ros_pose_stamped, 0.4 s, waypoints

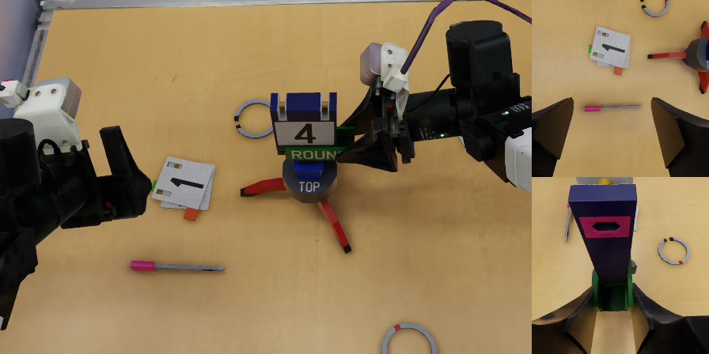R 379 -9 166, 0 97 -26, 100 0 -1, 34. L 297 268 211, 74 -13 -66, 2 -98 22, 83. Camera 2 -2 854, 43 12 -90, 6 -99 -10
right_pose: {position: {x: 0.3790, y: -0.0094, z: 0.1656}, orientation: {x: -0.563, y: -0.557, z: -0.430, w: 0.433}}
right_gripper: {position: 0.0338}
left_pose: {position: {x: 0.2967, y: 0.2678, z: 0.2108}, orientation: {x: 0.908, y: 0.056, z: 0.403, w: 0.096}}
left_gripper: {position: 0.0834}

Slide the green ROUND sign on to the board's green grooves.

right_pose: {position: {x: 0.3783, y: 0.0082, z: 0.1660}, orientation: {x: -0.551, y: -0.565, z: -0.438, w: 0.430}}
right_gripper: {position: 0.0205}
left_pose: {position: {x: 0.2965, y: 0.2677, z: 0.2108}, orientation: {x: 0.909, y: 0.055, z: 0.402, w: 0.096}}
left_gripper: {position: 0.0848}
